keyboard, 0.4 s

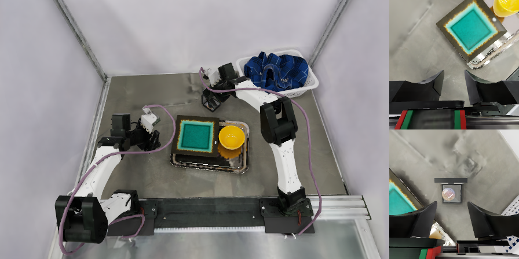R 58 875 677, -46 77 45, 69 -1 72, 83. L -215 818 429, 53 66 53, 72 -2 -70, 57. Camera 938, -5 86 50, 100 5 0

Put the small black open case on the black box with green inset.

-
